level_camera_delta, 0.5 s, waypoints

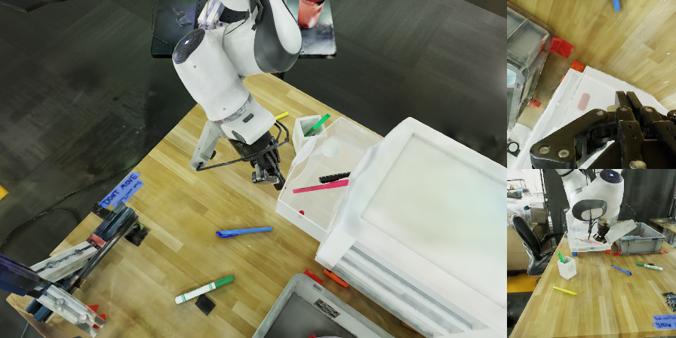R 62 730 342, 46 82 -34, 17 29 94, 0. Camera 906, 1 89 46, 100 -1 0

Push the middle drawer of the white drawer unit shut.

R557502454501503499500
